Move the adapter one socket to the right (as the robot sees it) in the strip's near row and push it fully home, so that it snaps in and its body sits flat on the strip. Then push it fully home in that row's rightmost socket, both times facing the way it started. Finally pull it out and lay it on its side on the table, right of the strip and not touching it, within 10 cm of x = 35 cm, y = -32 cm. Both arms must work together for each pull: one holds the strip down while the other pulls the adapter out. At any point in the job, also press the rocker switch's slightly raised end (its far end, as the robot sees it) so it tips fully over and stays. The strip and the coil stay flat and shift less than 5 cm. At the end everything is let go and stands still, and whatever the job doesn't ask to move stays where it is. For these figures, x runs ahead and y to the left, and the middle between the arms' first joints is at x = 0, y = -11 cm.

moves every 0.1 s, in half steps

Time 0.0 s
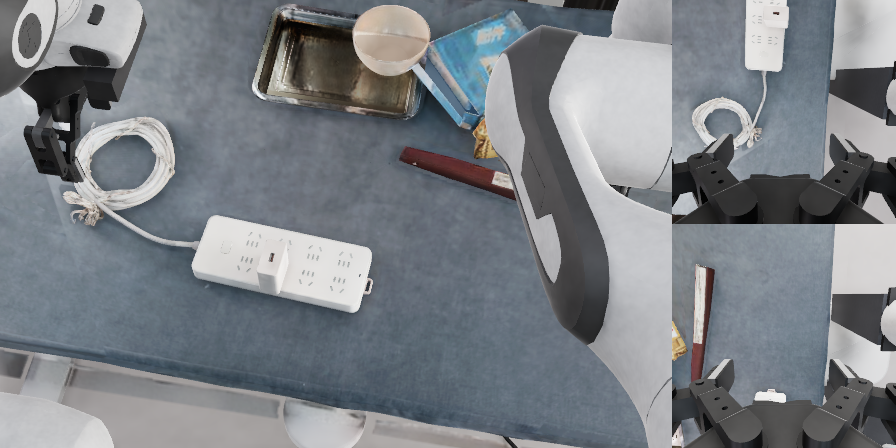C560 R557681358501600501483501401085e537598240 L432680379501600501484502401085e414598261

R475514506501500506485 L511520504499500494460
R447528510502502512485 L522538511498502488460
R432538516502502514488 L529552516498502486460
R461522510503500508500 L518530511499502492460
R465520509503500508500 L517524507499502492460
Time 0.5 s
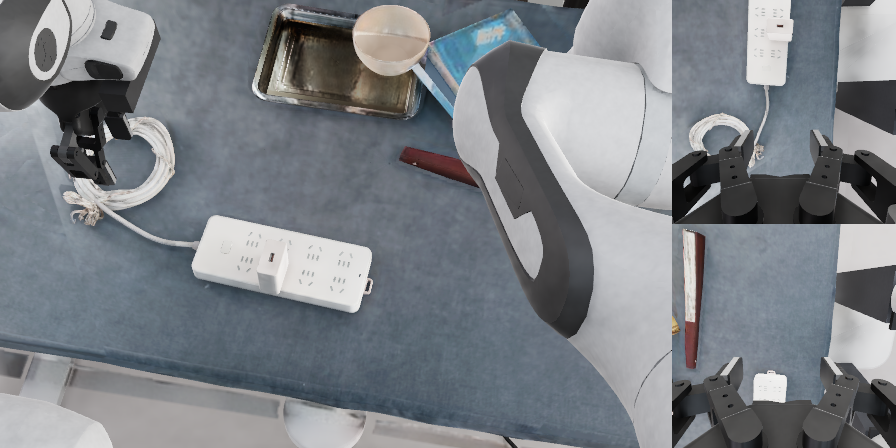C560 R546687360492600503482501402070e539597242 L436689381509600500483501401046e413595267

R451526511502502512500 L522532509498502488460
R433538514502502514500 L526550514496502484460
R461524512501502508500 L518534511497500490469
R465520509503502508500 L518524509499502492478
R451524511504502512500 L522530509500502490488
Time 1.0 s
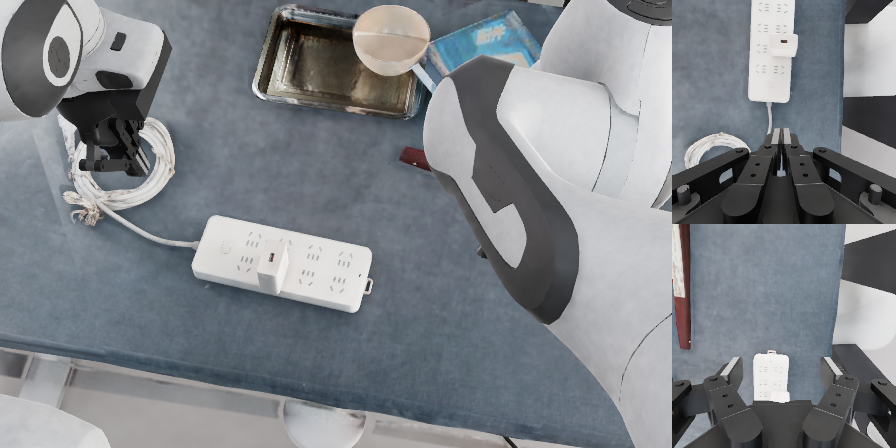C560 R534693363483598505481501402070e541596246 L441697383518598497482500402002e413593274

R433540514504500514500 L526550512498502486500
R461526510501500508500 L516534510498502490500
R465522511501502508500 L518526509498502490500
R451524513502502512500 L522530509498500488499
R433540514502500514500 L526552512496502486499
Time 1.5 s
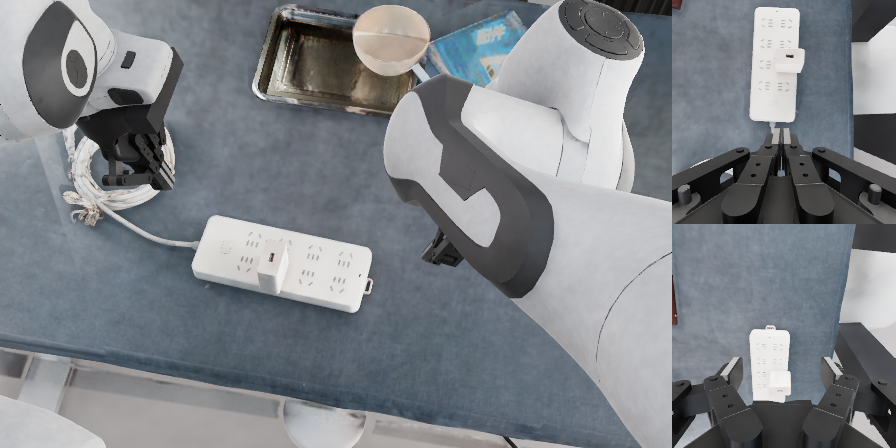C560 R520701366473596506480501402070e544593252 L446707385528596494481500402001e413591284

R461528510503500508500 L516534512499502492499
R467522511503502508500 L516524510499500492499
R453526511502502512500 L520530509498500488499
R435542514502500514500 L526552510498502484499
R463530512503500508500 L516536510499502492499
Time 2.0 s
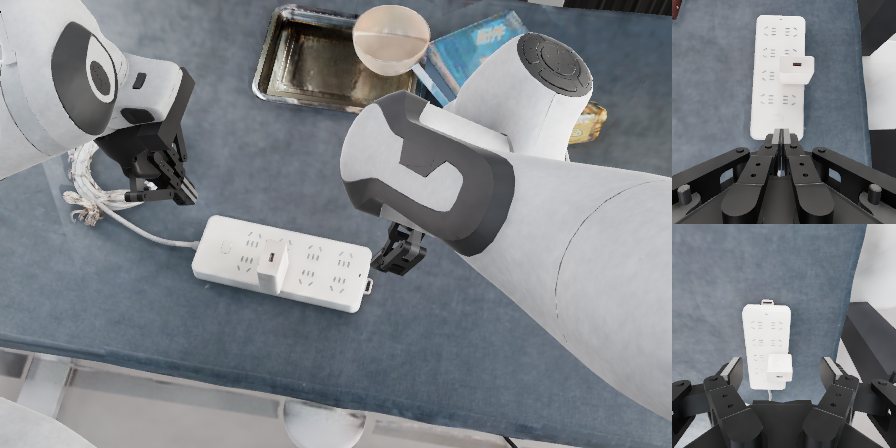C560 R508709368465593508479501402070e545591263 L451718387536593492480499402001e415590297

R467524511503502510500 L516526510499502492499
R455528511502502512500 L520530509498502488499
R437546514502502514500 L524552509498502484499
R463530512503502508500 L513534508499500492499
R468522513503500510500 L513526508499500492499
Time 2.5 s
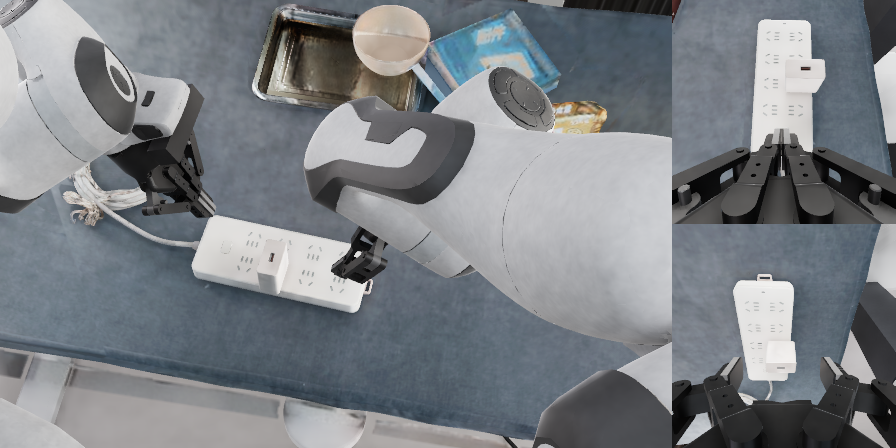C560 R498717371457590510478501403070e543590276 L455726388544589490478499402001e420591309

R457528511502500512500 L517532507498502488499
R445546512502502514500 L519550507498502486499
R466534513503502508500 L513536508499500492499
R477520512503500508500 L511520506501500494499
R479518507503500508500 L509518503501502494499
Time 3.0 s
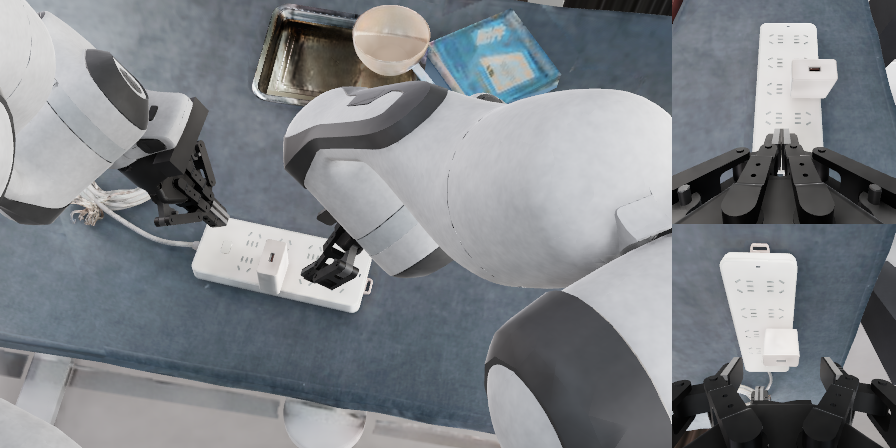C560 R490723373450586512477500403070e539590285 L458734389550586488478500403001e424593317

R477528506501502506500 L508526501499502494499
R481524507501502504500 L509522503499500494499
R483512509 L509514503
R486510504501500504500 L504512501499500496499
R488514502 L503512504
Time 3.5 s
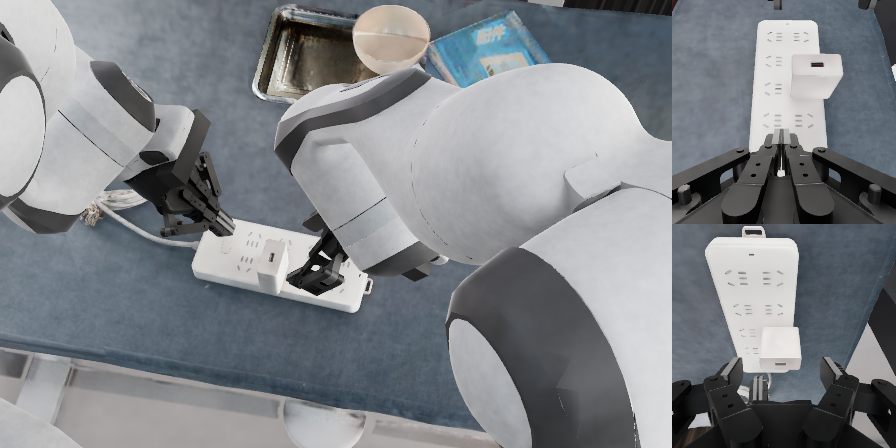C560 R485729373446583513477500403070e535592293 L460739389554583487477500403001e427595323

R488512504501500504500 L505510505499500496499
R488512504 L505510503
R488510504503500504500 L504510501499500496499
R492506503 L502508502
R496502503 L502504502
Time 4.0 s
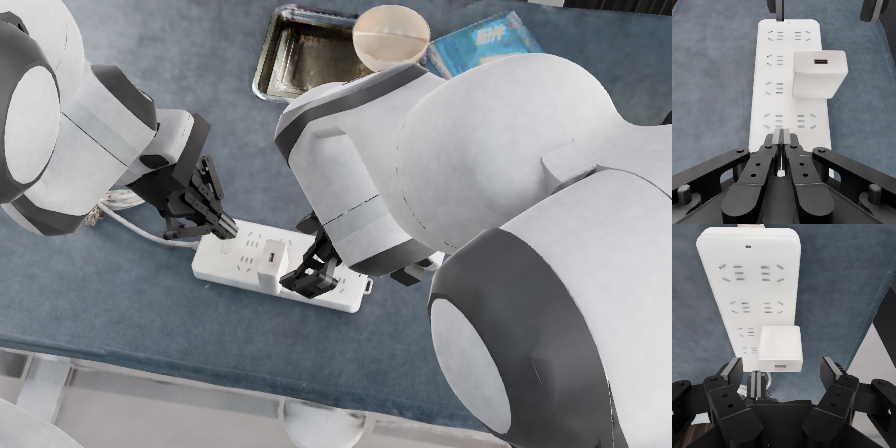C560 R483731374444582514477500403070e533593296 L461741389556582487477500403001e428596326

hold
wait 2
R488518504 L500506502
R479534507 L503514504
R473544508 L503516504
R477534510 L500512502
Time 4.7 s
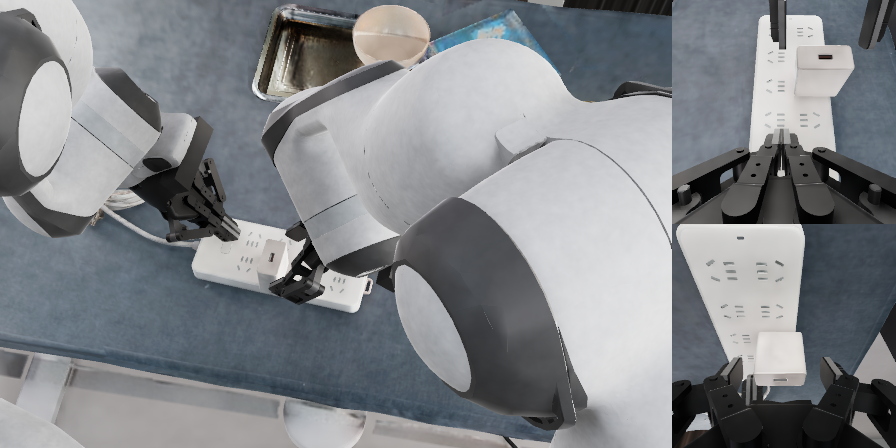C560 R479738375445582513477500403070e529595302 L461743389556582487477500403001e429597328

R483520507 L498506500
R486516504 L498504500
R488516504 L500506500
R491516505 L500504500
R493514505 L500504502
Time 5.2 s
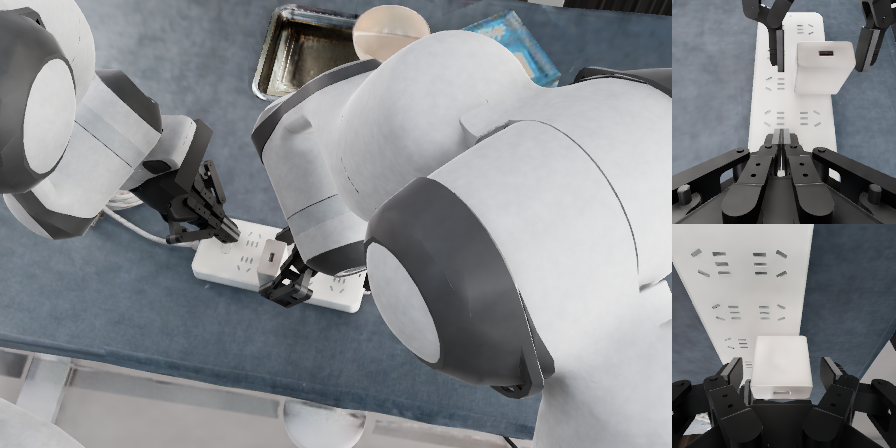C560 R475742376444582513477500403070e525598307 L461744389556582487477500403001e429598329

R492512503
R492510501 L500504500
R494506501 L500508500500502500499
L498510498
L498510498
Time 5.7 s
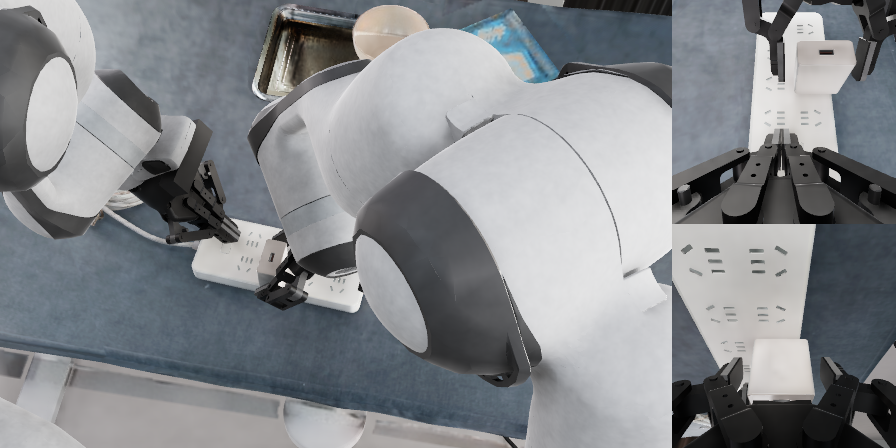C560 R474744376444582513477500403070e524599309 L461744389556581486476500403001e429598329

L498510498
L498510498
L498510498
L498510498
L498510498
L498510498
L498510498
L498510498
L498510498
L498510498
L498510498
L498510498
R500498500500502500460 L500500498
R500498500500502500460 L502490500
R500500500500500500460 L519488491
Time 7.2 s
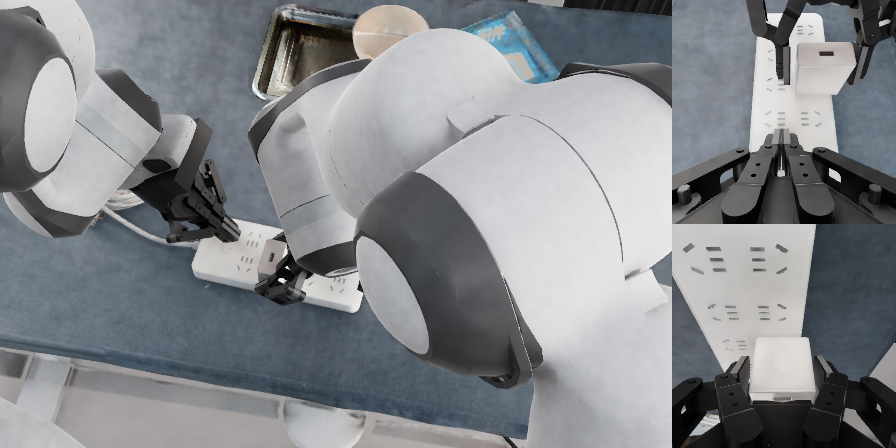C560 R474744376445582514476500403053e524599309 L462743389556581486476500403001e430598329

R502500498500500500460 L535488480
R502500500500500500460 L539502476
R502500500500500500460 L532508483
R502500500500500500460 L515508494
R500500500500500500460 L504508497
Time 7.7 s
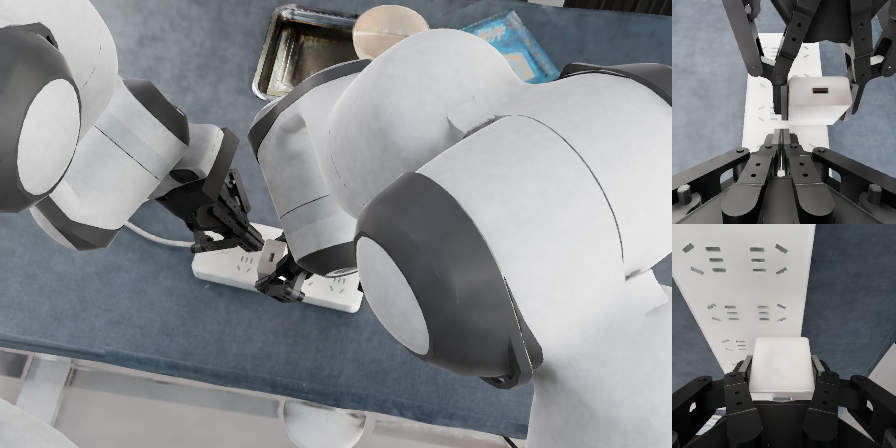C560 R474744376445582514476500403047e524599309 L469744386556582486476500403001e431597327

R500500500 L498508500
L498508500
L498508500
L498508500
R502500500 L498512500498500502499
